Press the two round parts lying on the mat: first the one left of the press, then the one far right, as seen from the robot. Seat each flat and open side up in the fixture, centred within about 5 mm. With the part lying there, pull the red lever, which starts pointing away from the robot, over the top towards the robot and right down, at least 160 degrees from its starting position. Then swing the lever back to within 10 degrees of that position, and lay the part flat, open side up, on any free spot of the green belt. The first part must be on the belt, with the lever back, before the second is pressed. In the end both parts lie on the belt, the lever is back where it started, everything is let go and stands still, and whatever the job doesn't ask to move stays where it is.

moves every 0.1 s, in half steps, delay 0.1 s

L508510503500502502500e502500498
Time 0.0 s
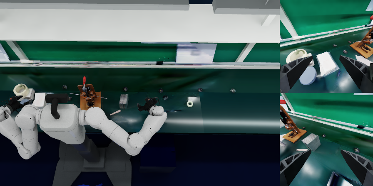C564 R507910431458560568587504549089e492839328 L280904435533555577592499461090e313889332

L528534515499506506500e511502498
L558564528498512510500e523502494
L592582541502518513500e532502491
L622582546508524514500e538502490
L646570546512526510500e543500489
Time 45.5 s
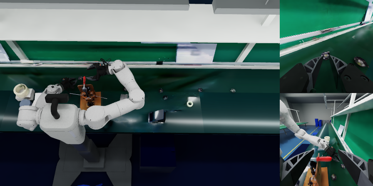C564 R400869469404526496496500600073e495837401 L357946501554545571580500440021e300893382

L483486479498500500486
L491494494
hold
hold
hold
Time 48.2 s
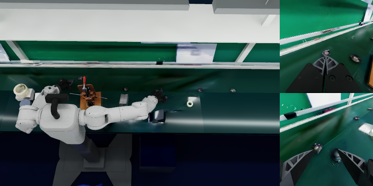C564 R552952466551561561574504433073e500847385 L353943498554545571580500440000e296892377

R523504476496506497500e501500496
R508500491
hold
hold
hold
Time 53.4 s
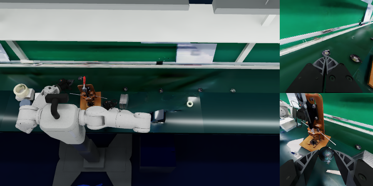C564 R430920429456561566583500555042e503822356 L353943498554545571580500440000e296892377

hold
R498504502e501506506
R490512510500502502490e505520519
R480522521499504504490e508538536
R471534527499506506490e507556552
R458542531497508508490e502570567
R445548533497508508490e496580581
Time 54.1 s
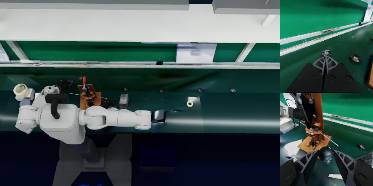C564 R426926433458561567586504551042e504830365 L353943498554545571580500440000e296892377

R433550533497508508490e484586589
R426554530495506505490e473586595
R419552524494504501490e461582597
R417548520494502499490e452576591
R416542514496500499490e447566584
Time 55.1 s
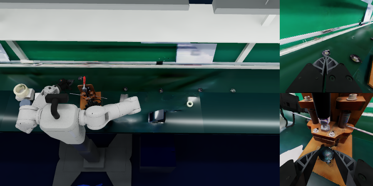C564 R395946441463566565590508543042e487862401 L353943498554545571580500440000e296892377

R499502504
R501500504
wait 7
R499504504509490497490
R497508506517480493490
R500514502513484494490
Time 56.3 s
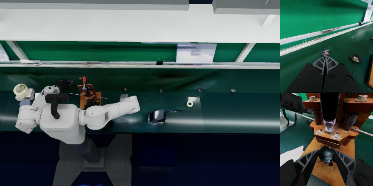C564 R393947443461564566588505548042e486863403 L353943498554545571580500440000e296892377

R498514498507490495490
R498508498502494498490
R498506498
R502504498500500500514
R502502500500500500513
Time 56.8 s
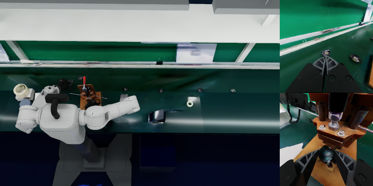C564 R393949443458562566584500554043e485863403 L353943498554545571580500440000e296892377

R500500498500500500509
hold
hold
hold
R501494496496506501500
R503486496489512504500
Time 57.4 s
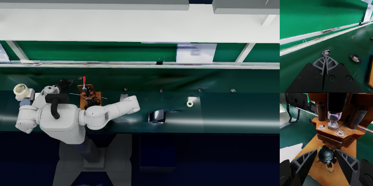C564 R393949443458562567585501553053e486862403 L353943498554545571580500440000e296892377

R511476494487514506500
R524472492487514506500
R549460484493506503500
R567446479
R582444474498498500500
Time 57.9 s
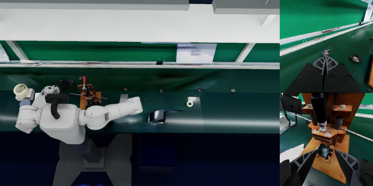C564 R400942439461566564589508545053e492856397 L353943498554545571580500440000e296892377

R580442473498496500500
R568452482
R553464485500500500500
R528480493
R512494500
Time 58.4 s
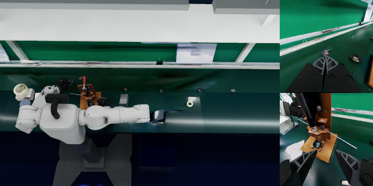C564 R415931434459567562587509548053e503840378 L353943498554545571580500440000e296892377

R500498500
hold
L526476501505510497500e492494511
L584414495512536488500e474478542
L641346470518568481500e452454575
L646314432520586481500e439430591
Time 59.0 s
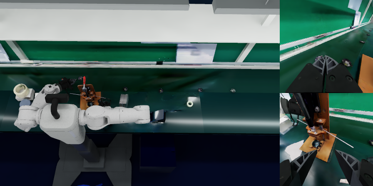C564 R416930433460567562588509547053e503839376 L366933495569539562568497426000e293889381

L611330400517586485500e436416584
L561374393510570492500e444420563
L523428427506544499500e463442538
L503470472504518501500e485474516
L499494494
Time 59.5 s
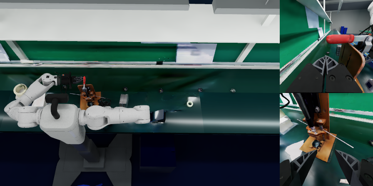C564 R416930434459567562588509548053e503839376 L386901474595526516516500401000e281874397

hold
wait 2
L513498496
L523496494
L532494491
L521498496
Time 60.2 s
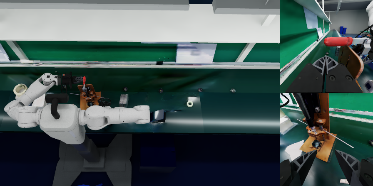C564 R416930434459567562588509548053e503839376 L388900473595526515516500401000e281873397

L519492495
L521490496
L528484491
L521490494
L512472492
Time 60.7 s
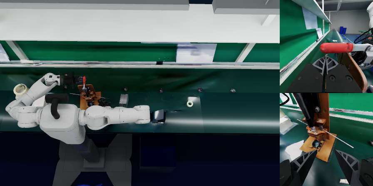C564 R416930434459567562588509548053e503839376 L393898472595526515516500401000e283874398

L504454489
L501434482
L503426474
L507426461
L509434451
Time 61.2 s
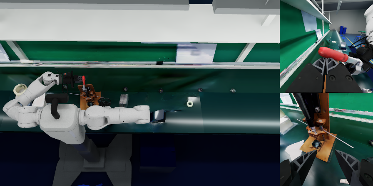C564 R416930434459567562588509548053e503839376 L394886467595527515516499401000e279871397

L508456457
L506472465
L503484470
L503484470
L503484470
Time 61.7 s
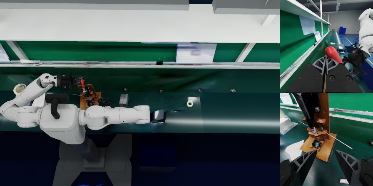C564 R416930434459567562588509548053e503839376 L396878458595526515516500401000e275869393

L503488482
L503492480
L503494474
L504494466
L504496468
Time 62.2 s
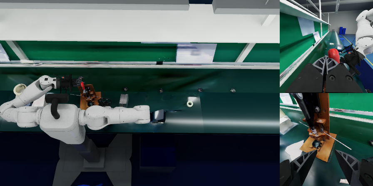C564 R416930434459567562588509548053e503839376 L396876452595526515516500401000e273867390

L504496468
L503496480
L503500480
L502504476
L504506468
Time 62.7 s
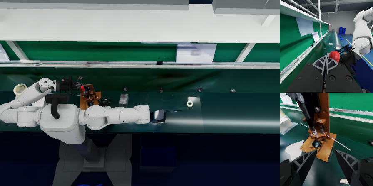C564 R416930434459567562588509548053e503839376 L397875446595526515516500401000e272866387

L504506468
L504504468
L502504478
L501508480
L502514478
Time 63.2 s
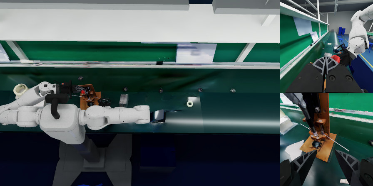C564 R416930434459567562588509548053e503839376 L398876440596526515515500401000e270865384

L503518472
L503518470
L503516472
L501512480
L503514484
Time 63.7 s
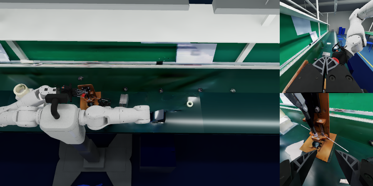C564 R416930434459567562588509548053e503839376 L398879434596526515515500401000e268864381

L502518486
L501520484
L500518486
L502516486
L502514488
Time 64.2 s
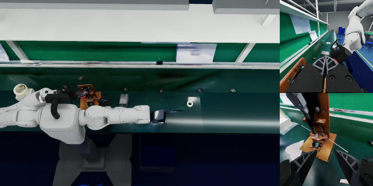C564 R416930434459567562588509548053e503839376 L398883431596526515515500401000e268864379

L502512488
L500512490
L502512490
L501510494
L501508494
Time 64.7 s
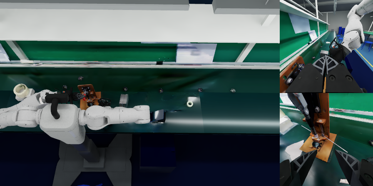C564 R416930434459567562588509548053e503839376 L399885429595526515515500401000e268864378

L501508496
L501510496
L501512496
L499512496
L499512496
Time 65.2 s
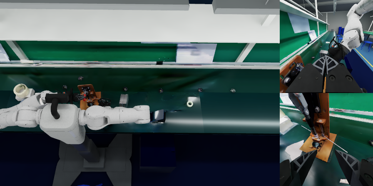C564 R416930434459567562588509548053e503839376 L399887428596525515515500401000e268864377

L498512498
L500512498
L500512498
L500512498
L499514496
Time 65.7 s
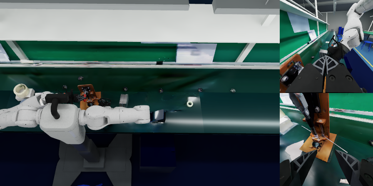C564 R416930434459567562588509548053e503839376 L399888427596525515515500401000e268864377

L498510498
L498510498
L498508500
L498508500
L498508500
L498508500
L498508500
L500506500
L500506500
L500504500
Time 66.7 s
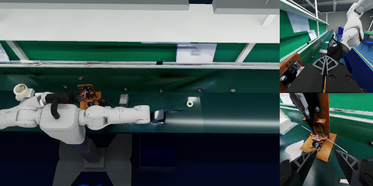C564 R416930434459567562588509548053e503839376 L399889427596525515515500401000e267864376

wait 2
L488502500
L476500500
L468500498
L480498499
L484506497
L484512497
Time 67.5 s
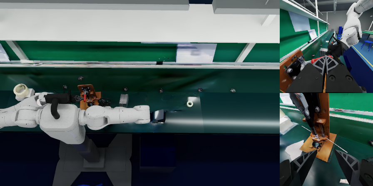C564 R416930434459567562588509548053e503839376 L394890427595526515515500401000e265859375

L480518499
L480518499
L484514497
L498516500
L508520501
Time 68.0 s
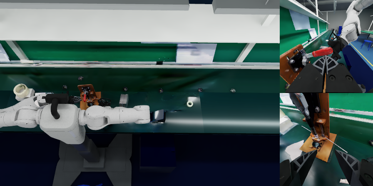C564 R416930434459567562588509548053e503839376 L390895426595527515515500401000e263856373

L512520502
L514520502
L512514502
L520502501
L528494503
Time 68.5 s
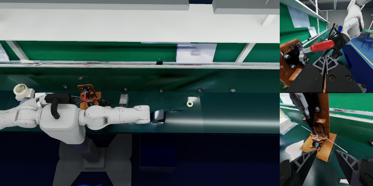C564 R416930434459567562588509548053e503839376 L392902426595527515515500401000e266861373

L533490506
L535490508
L527490507
L517472505
L510458504
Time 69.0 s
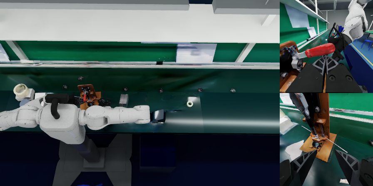C564 R416930434459567562588509548053e503839376 L398902427595527514515499401000e269867375

L507434507
L502424514
L503410529507500495500
L501412539507500495500
L499418555507498495500
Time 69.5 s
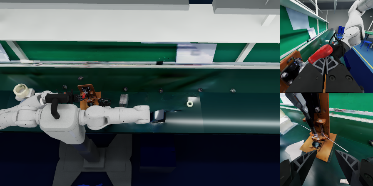C564 R416930434459567562588509548053e503839376 L398889429595528513515497401000e268865378

L497426564507498497500
L498448559507498497500
L498464548507498497500
L497476538
L497476538
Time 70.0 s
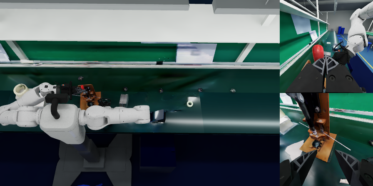C564 R416930434459567562588509548053e503839376 L398879439595527513514499401000e270865384

L497478538
L497482540
L497486540
L497488540
L497490540
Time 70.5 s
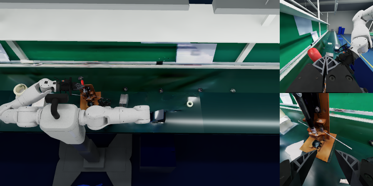C564 R416930434459567562588509548053e503839376 L397877446595527513514499401000e272867387

L495492538
L496496536
L498500536
L498502536
L498502534
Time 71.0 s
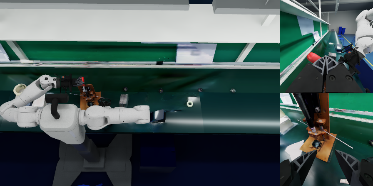C564 R416930434459567562588509548053e503839376 L396877454595527514515499401000e274868392

L498502532
L499506530
L499510526
L499514526
L499514526
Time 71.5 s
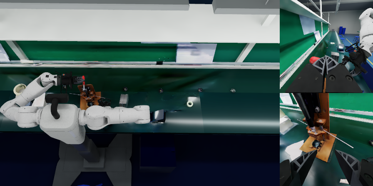C564 R416930434459567562588509548053e503839376 L395880461595526514515500401000e277870395

L500512524
L500514522
L500516520
L500518520
L502508513
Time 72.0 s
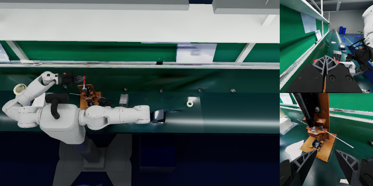C564 R416930434459567562588509548053e503839376 L395885467595527515515500401000e279871397

L497482506500500498514
L492458501502500498509
L480444499502500498528
L468442496502500498521
L462444497504500499537
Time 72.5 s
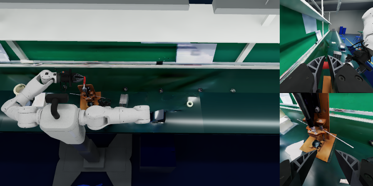C564 R416930434459567562588509548053e503839376 L392882467595527514515499401017e278870397

L462444497504500499526
L466446498502500498534
L468450498502500498522
L482466499504502499512
L496482499
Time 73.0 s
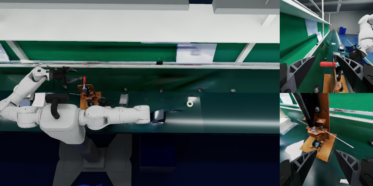C564 R416930434459567562588509548053e503839376 L383871467595527515516499401073e272863394

L502490498
L502490500
L502490500
L502492500
L502492500
L502494500
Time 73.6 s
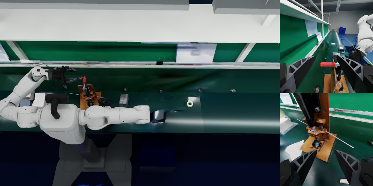C564 R416930434459567562588509548053e503839376 L382869467595526514515500401073e272862394

L502496500
hold
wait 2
R495506503e498506510
R484520511e492522535
R466538520e480544566
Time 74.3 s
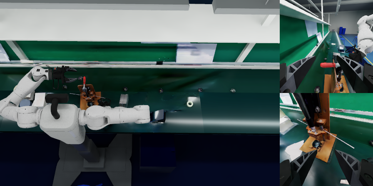C564 R416930434459567562587509548053e503839376 L382869467595526514515500401073e272863394

R446550527500502500500e464562587
R430554530e448572599
R418552528502502500500e436574596
R419544522e431568583
R427534512500502500500e438554562
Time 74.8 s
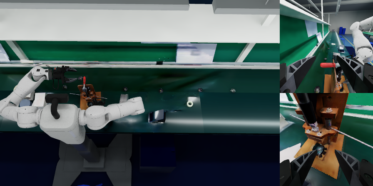C564 R401943441462567564589508545053e493854398 L382869467595526514515500401073e272863394

R452518508e457534539
R475506502e481516517
R493502503
hold
hold
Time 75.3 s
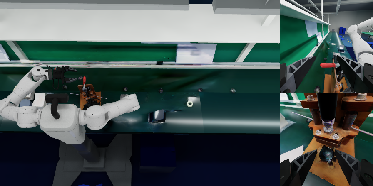C564 R393946442462567564589508544053e485861405 L382869467595526514515500401073e272863394

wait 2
R500506502509492497500
R497512506517482495500
R498520500513482494500
R501520496507488495500
R499512496502494498500
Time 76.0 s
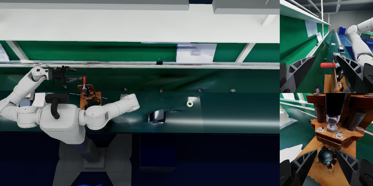C564 R393948444458562566585501552053e484861406 L382869467595526514515500401073e272863394

R499506496
R501504496500500500476
R501504496500500500476
R501504496498500500486
R501504496498500500488
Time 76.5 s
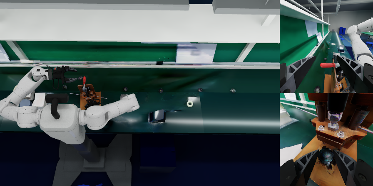C564 R392949444457561567584500554042e484862406 L382869467595526514515500401073e272863394

R501504496498500500488
R501504496498500498488
R503494494494504501490
R503484492489510504490
R516476491487514506490
R523470494489516506490
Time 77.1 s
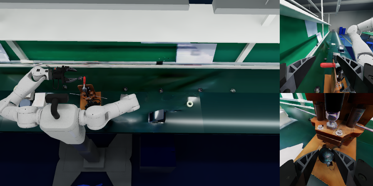C564 R393948442459565565587505550042e486860404 L382869467595526514515500401073e272863394

R551456485493508503490
R573440478498498502490
R590436473
R592434472500498500490
R575428503498494500490
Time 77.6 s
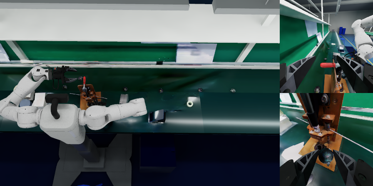C564 R406937437460567563588509547042e497848392 L382869467595526514515500401073e272863394

R562420539498492498490
R544414573504492499490
R536420582504492499490
R525438567504494499490
R521456552506498499490
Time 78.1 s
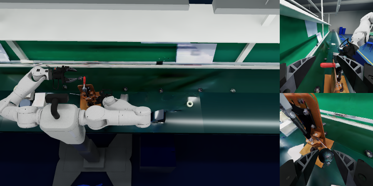C564 R419920444454569556583510555042e504834369 L382869467595526514515500401073e272863394

R510478526
R506490513
R502496502
hold
hold
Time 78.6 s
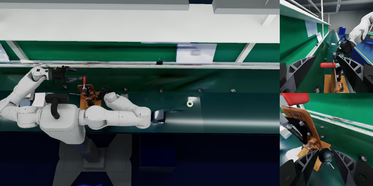C564 R422915451454568557582508556042e504833369 L382869467595526514515500401073e272863394

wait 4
R501504504e499502506
R505514517500498498490e499504520
R512530535499498496490e497510538
R517544552501498494490e495514554
R519554566503500492490e490522567
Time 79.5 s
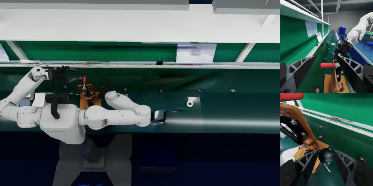C564 R424918456455568557582506557042e504835373 L382869467595526514515500401073e272863394

R517564576503500492490e484528578
R509568589503498494490e475536585
R499568595505498495490e466546587
R487568599507500497490e458552586
R475568597506500499490e449558580
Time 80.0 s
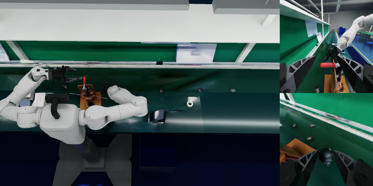C564 R426933477458568560582500558042e498843392 L382869467595526514515500401073e272863394

R464566591506500501490e442562573
R457562584506502503490e438562564
R453558573505502505490e436560554
R451554560503504505490e437556544
R455548547503504505490e442550532
